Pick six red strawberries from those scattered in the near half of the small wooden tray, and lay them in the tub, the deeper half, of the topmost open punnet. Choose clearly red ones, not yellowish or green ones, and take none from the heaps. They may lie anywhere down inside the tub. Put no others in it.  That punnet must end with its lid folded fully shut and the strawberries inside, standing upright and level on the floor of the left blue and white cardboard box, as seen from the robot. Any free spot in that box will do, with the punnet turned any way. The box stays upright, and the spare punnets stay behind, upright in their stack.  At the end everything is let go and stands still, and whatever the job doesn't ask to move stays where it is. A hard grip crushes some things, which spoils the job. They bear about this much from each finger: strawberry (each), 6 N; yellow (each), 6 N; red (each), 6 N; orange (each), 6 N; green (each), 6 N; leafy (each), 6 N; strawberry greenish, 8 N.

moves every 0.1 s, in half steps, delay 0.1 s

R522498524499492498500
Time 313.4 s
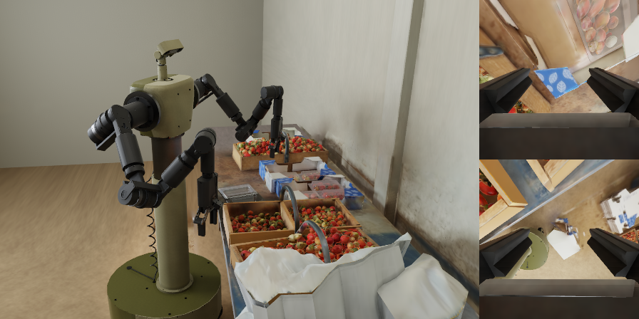C520 R477687578497600498463497407079e432649571 L551687775497600501466499406079e520653806

R546500556502486493500 L497504503
R566498582502480489500 L497504503
R578496597502474489500e544484533 L497502503
R584494603502472489500e548476533 L497502503
R583494600502472489500
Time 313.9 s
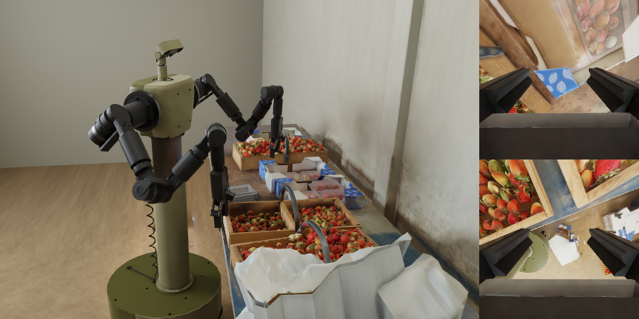C520 R491687594505600497479498402079e440647578 L551687775497600501466499406079e520653806

R584496602502472487500
R583496604502474487500
R583498604502474489500
R583498604502472489500
R569498590503478490500
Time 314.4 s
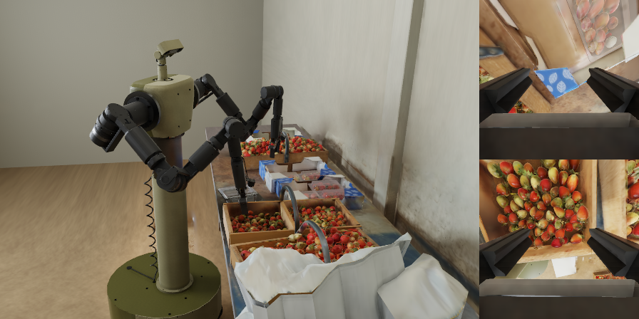C520 R515686622517599500507499400079e451643592 L551687775497600501466499406079e520653806

R555498574502482493500
R528500543501490496500
R509500518
R500500506
R500500506
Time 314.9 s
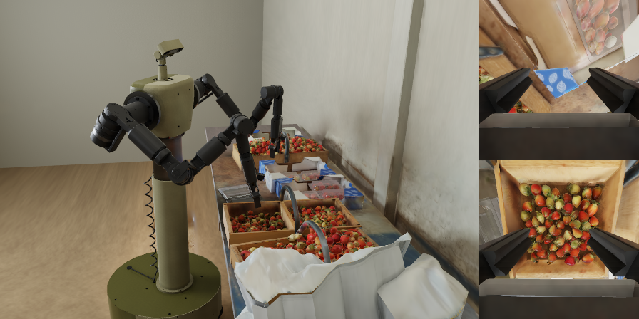C520 R522686630521598501515498401079e456641599 L551687775497600501466499406079e520653806

R501500508
R501500508
R499500504
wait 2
R508506505508536504460
R515512507513574506460
R516514509515582507460
R517514511515582507479
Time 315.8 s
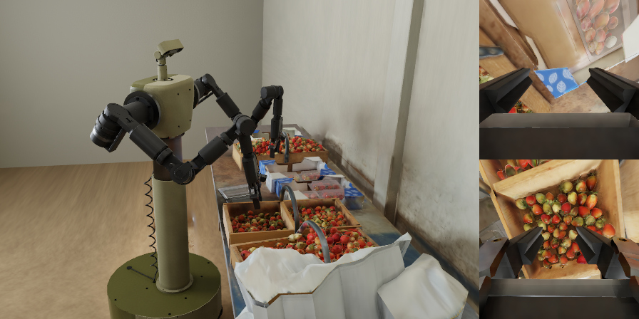C520 R525687632518598501471507405030e457642605 L551687775497600501466499406079e520653806

R514514510513582508500
R514514510513582508500
R516528509513570506500
R518542508510556505500
R513552506505528502500
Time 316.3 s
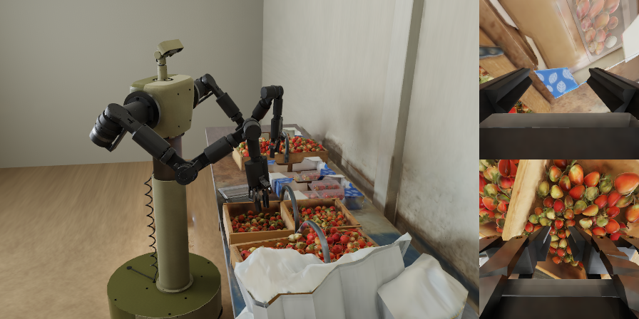C520 R529693634514599502419512443027e458642615 L551687775497600501466499406079e520653806

R508558505
R505544502
R503526501
R503510501e498500490
Re500498489
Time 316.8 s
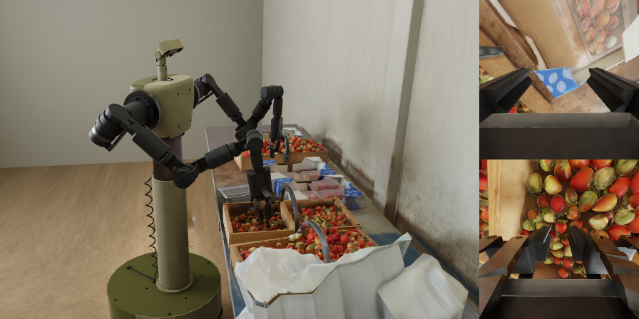C520 R531704634513599502414512450027e457646617 L551687775497600501466499406079e520653806

hold
hold
hold
R501514496497492499494
R505528492497482499494
R504530494498488501495
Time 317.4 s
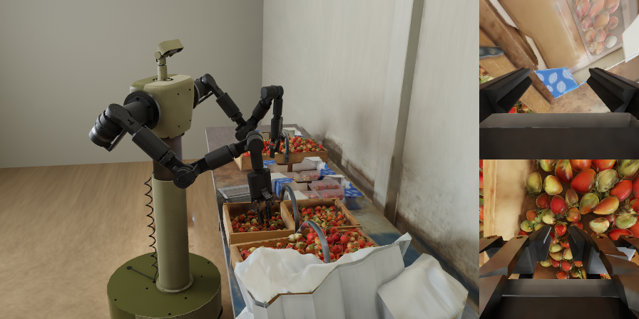C520 R531705634514599502417513446023e456646616 L551687775496600501466499406079e520653806

R504526499
R504524501
R503524501
R500514500500498500495
R500504500500498500495
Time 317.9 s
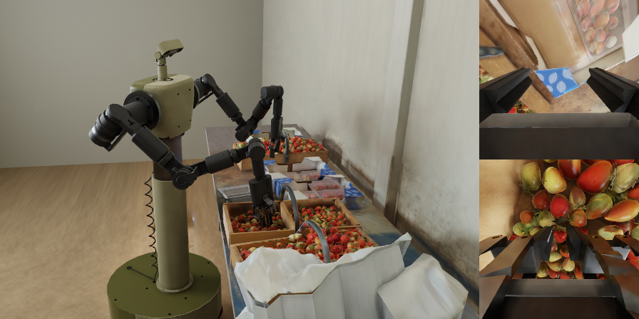C520 R533711634514599502419513443020e456647616 L551687775496600501466499406079e520653806

R500500500500500500495
hold
hold
hold
R497486499
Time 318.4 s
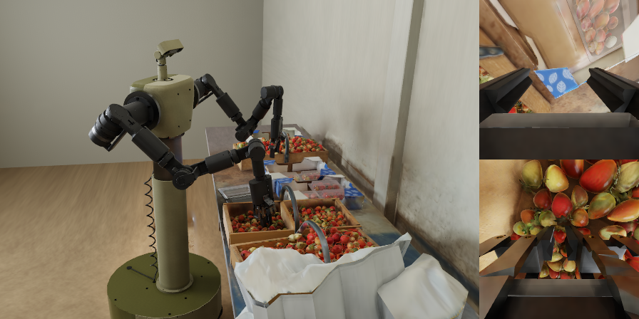C520 R533711634514599502419513442015e456646615 L551687775496600501466499406079e520653806

R496470499
R491436499
R489406500e518468481
R489416498e518466481
R494428496
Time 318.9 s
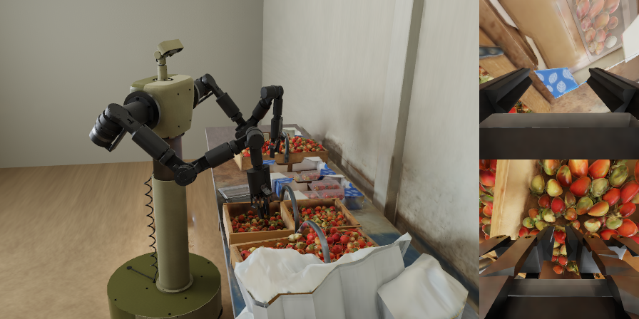C520 R530695633513599502419512443015e458643614 L551687775496600501466499406079e520653806

R497462499
R500488500
hold
hold
R490492525
R477484549501502497500
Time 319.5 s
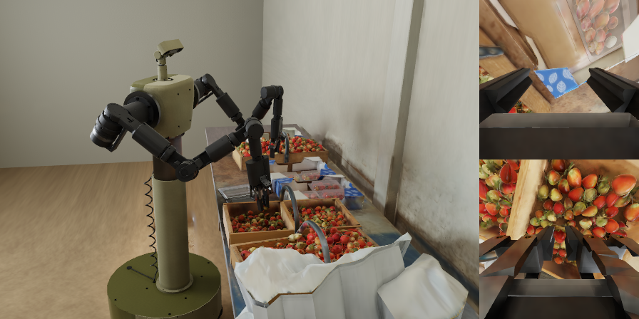C520 R529690634513599501419512443015e459641615 L551687775496600501466499406079e520653806

R462480576
R450482591501502497500
R446492598
R444500599502500499500
R444502599504502499500e486514539
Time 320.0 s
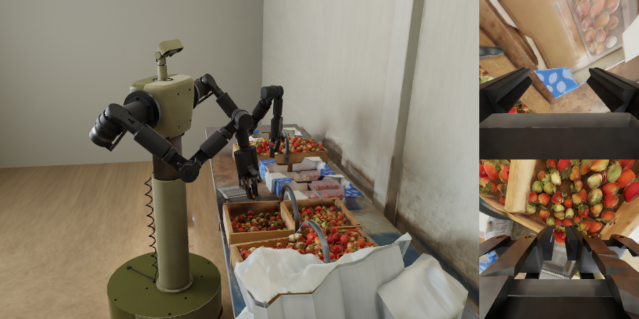C520 R516687658515599503418514445015e456645625 L551687775496600501466499406079e520653806

R444502599e488510536
R451516592501500497500
R456528589
R477554559
R498578530e483524487
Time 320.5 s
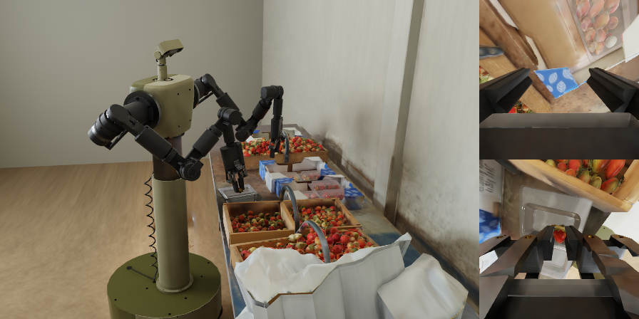C520 R505692679517598504417516446015e452649635 L551687775496600501466499406079e520653806

R508578510e490518472
R510564503
R507538502500500500509
R501516502500500500509
R501504502500500500507
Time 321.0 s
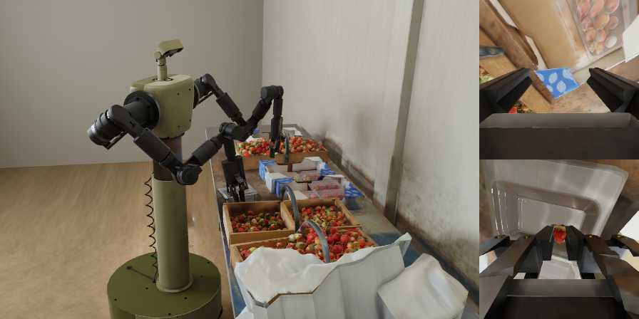C520 R506707682517599504417516446021e449654632 L551687775496600501466499406079e520653806

R500500500e506494487
Re506494487
hold
hold
R497474499
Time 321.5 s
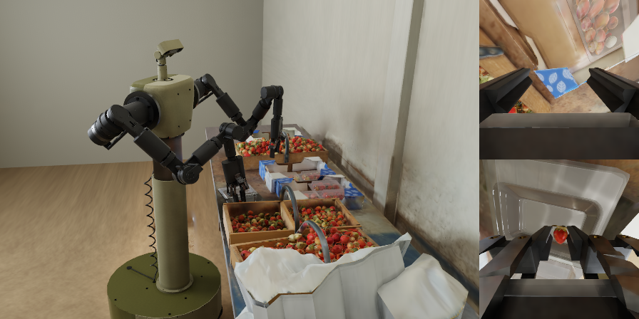C520 R506707681517598504417516446022e450652631 L551687775496600501466499406079e520653806

R492448496
R494418489502500499511
R495400481500500500511
R525434446495472498508e542448446
R553474419491446499500e540448411
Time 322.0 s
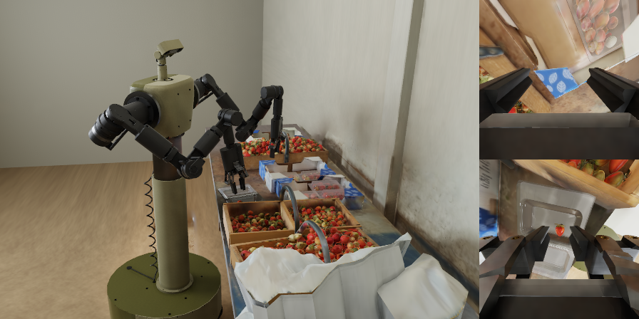C520 R506689677517598505423516438032e455645628 L551687775496600501466499406079e520653806

R566496401489446500500
R566500406489450500500
R566504406489450500500
R566504408491450499500
R564518413492454501500
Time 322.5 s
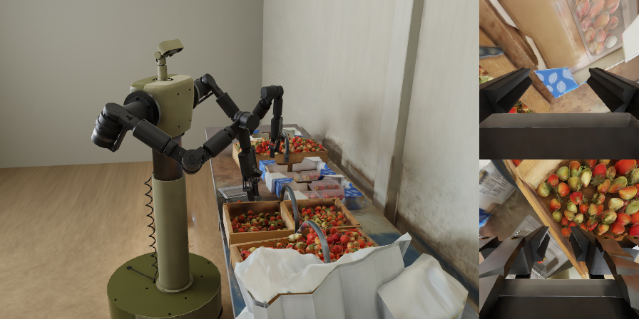C520 R523690652515599502465507407032e461635610 L551687775496600501466499406079e520653806

R562530420492456501500
R539544456496478499500
R519556487
R506546500
R502526499
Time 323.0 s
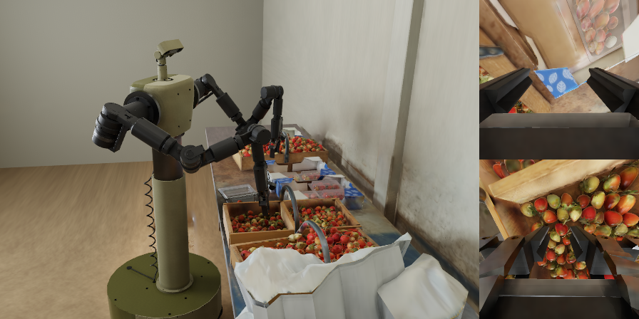C520 R532700642514599502484504401032e462632605 L551687775496600501466499406079e520653806

R502510499
hold
hold
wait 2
R497512499504526501500
R495524498507550502500
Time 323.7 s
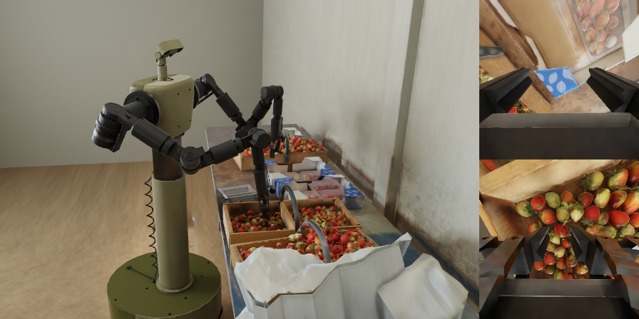C520 R533703642514599502475506403032e461634606 L551687775496600501466499406079e520653806

R497530497505536502500
R501528497503516501500
R502526499502508499500
R503526501
R501516502500500500491
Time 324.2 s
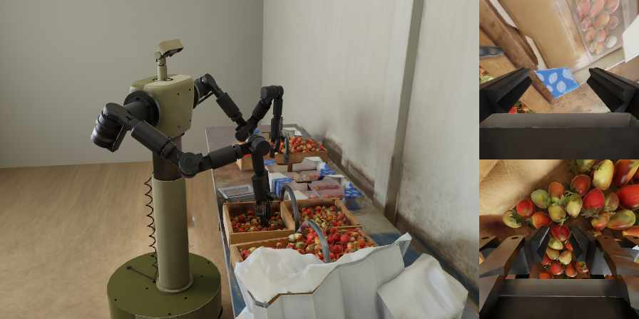C520 R533711641514599502458508410032e459638607 L551687775496600501466499406079e520653806

R500504500500500500491
R500500500500500500493
hold
hold
hold
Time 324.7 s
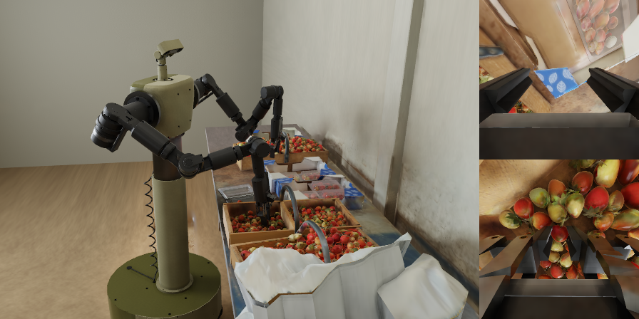C520 R533711641514599502458508410021e459638607 L551687775496600501466499406079e520653806

R497484499
R496470499
R492438496
R489410498
R490414497
R490430497
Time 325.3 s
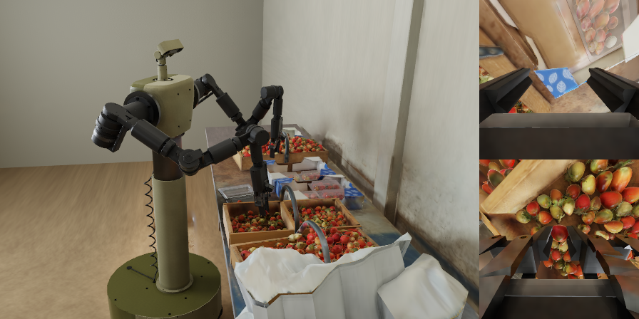C520 R530696641514599502458507409021e461634605 L551687775496600501466499406079e520653806

R496462499
R500492500
hold
hold
hold
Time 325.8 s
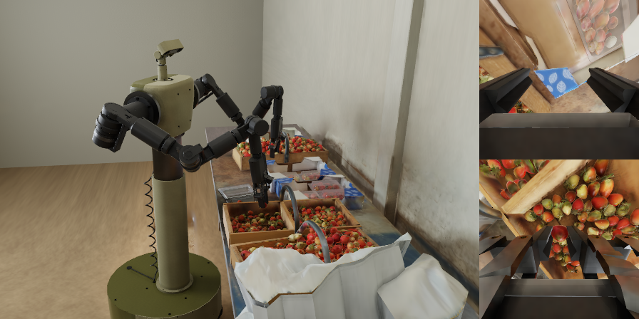C520 R530690640514599502458508409021e462631604 L551687775496600501466499406079e520653806

hold
hold
hold
hold
hold
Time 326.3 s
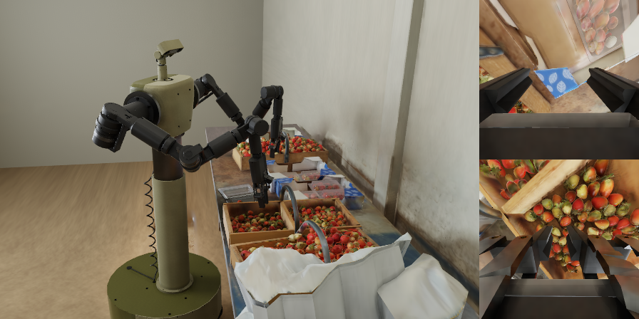C520 R530690640514599502458508409021e462631605 L551687775496600501466499406079e520653806

hold
R500500500495532498509
R497500499491566493509
R496502501488572491507
R498504501487572494500
